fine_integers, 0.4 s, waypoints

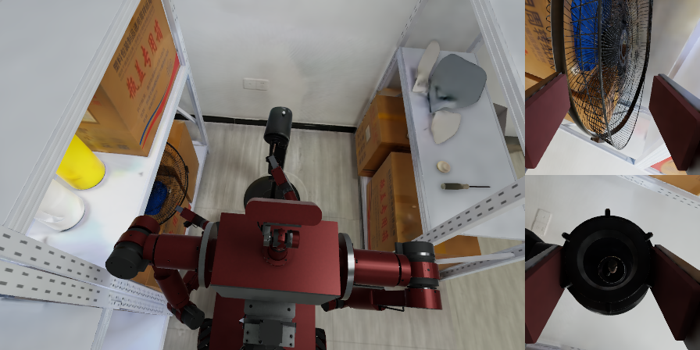R 479 17 956, 91 42 -3, -11 31 94, 50. L 297 430 746, 48 82 -33, -2 38 92, 52. Camera -175 37 2082, 46 2 -89, 8 -100 2
47938,1698,95641,6898,16212,12669,5012,29655,42976,74594,3538,22386,15022,5199

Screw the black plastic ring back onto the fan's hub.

50742,1279,96465,6956,16179,12738,882,29749,43161,74449,3556,22374,15017,5234
